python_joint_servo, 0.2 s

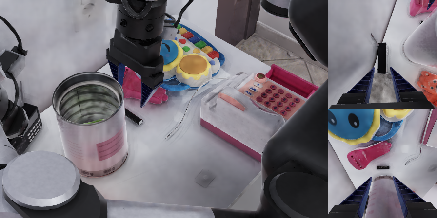R joints -96 -31 59 -63 -90 90 54, 452 8 69, 0 14 -99, -100 0 0, 63. L joints 83 151 95 -65 118 62 144, 553 238 100, 31 -35 -88, -92 -36 -18, 48. Camera -75 510 877, 43 -49 -76, -75 -66 0
right.servo_j([-1.676, -0.535, 1.025, -1.094, -1.577, 1.567, 0.935])
right.gripper.move(0.063)
left.servo_j([1.447, 2.640, 1.665, -1.135, 2.062, 1.089, 2.521])
left.gripper.move(0.048)

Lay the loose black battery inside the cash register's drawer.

right.servo_j([-1.654, -0.501, 1.060, -1.086, -1.544, 1.542, 0.946])
right.gripper.move(0.064)
